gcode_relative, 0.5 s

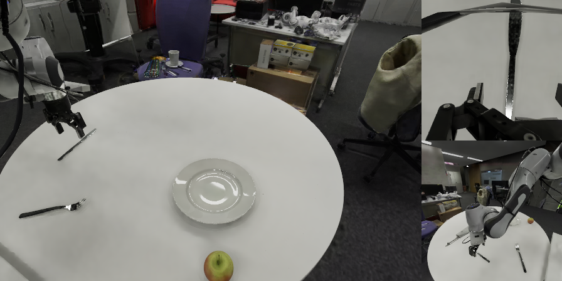R 525 329 54, 0 -1 -100, 21 -98 1, 88. Camera 156 -454 610, 68 37 -63, 49 -87 2

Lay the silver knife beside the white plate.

G91 G1 X-1.4 Y-0.1 Z-4.6 A0.3 B0.0 C-0.4 S47.7
